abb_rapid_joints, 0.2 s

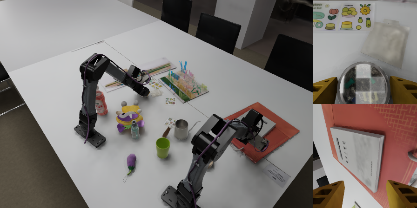R joints -10 100 63 -9 -1 93, 458 -387 115, 69 -10 -72, -70 17 -69, 48. L joints 2 110 57 4 8 10, 460 305 38, 65 -12 -75, -19 -98 0, 60. Camera -357 -445 956, 57 45 -69, 62 -78 0
T_ROB_R: MoveAbsJ [-10.3,100.5,62.9,-8.7,-1.5,92.6], vmax, fine, tool0;
T_ROB_R: g_MoveTo 48.1;
T_ROB_L: MoveAbsJ [2.2,109.7,56.6,3.9,8.5,10.0], vmax, fine, tool0;
T_ROB_L: g_MoveTo 59.9;

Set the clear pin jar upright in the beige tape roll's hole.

T_ROB_R: g_MoveTo 48.3;
T_ROB_L: MoveAbsJ [1.8,105.8,58.7,-2.2,8.8,10.1], vmax, fine, tool0;
T_ROB_L: g_MoveTo 51.6;
